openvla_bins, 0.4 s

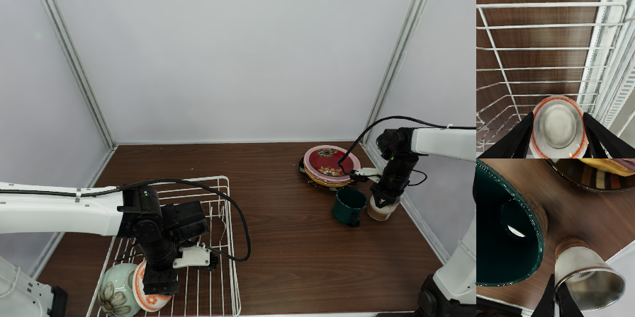R 431 137 742, 4 76 65, 77 -44 47, 4. L -154 272 564, 1 76 65, 7 65 -76, 68. Camera 657, -1 -77 -63

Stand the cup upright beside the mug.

128 128 128 126 129 128 50 128 128 128 128 128 128 71
